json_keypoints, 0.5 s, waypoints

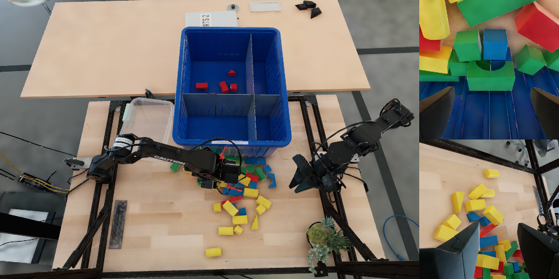R -122 -253 226, -43 70 -57, 21 69 69, 30. L 21 17 95, 49 -8 -87, 17 99 0, 67. Camera -334 20 1026, 44 0 -90, -2 -100 -1
{"right": {"points": [-70.6, -337.0, 294.3, -127.5, -269.9, 208.8, -116.9, -235.2, 243.9]}, "left": {"points": [-37.7, 27.2, 199.7, 28.1, 60.3, 95.5, 13.1, -25.4, 95.1]}}

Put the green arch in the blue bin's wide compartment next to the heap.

{"right": {"points": [-70.6, -337.0, 294.0, -127.6, -270.1, 208.5, -116.8, -235.1, 243.8]}, "left": {"points": [-13.6, 23.3, 157.8, 52.2, 55.8, 53.3, 37.2, -30.3, 53.6]}}
